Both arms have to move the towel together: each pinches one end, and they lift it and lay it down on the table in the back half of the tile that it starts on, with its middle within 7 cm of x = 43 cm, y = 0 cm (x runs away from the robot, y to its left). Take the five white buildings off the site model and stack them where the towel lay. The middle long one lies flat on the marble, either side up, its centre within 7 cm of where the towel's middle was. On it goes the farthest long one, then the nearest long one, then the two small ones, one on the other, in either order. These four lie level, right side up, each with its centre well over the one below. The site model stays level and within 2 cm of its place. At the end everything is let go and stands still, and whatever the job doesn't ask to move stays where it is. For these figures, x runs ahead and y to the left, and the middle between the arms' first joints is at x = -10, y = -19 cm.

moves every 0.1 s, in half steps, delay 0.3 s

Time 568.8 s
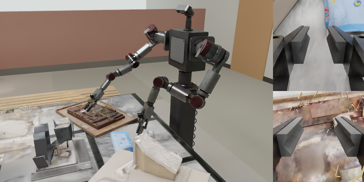C519 R390714733438570464450499587044e497630796 L503697599466594492478501598025e589637586

hold
hold
hold
hold
R500506500
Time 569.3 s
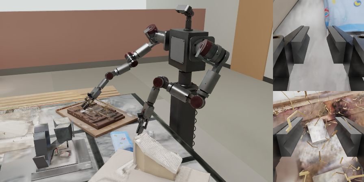C519 R387713737436570467453500588044e495628797 L503697599466594492478501598025e589637586

R502510501
R500510500497500501500
R500510500
R500508500
R501506498
R501506498
R500506500
